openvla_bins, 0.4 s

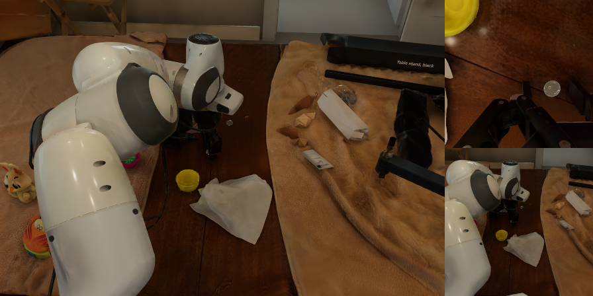R -35 5 1248, 2 72 69, -35 -64 68, 49. Camera 892, -2 -71 -70

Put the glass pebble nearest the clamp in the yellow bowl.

128 128 128 129 128 129 28
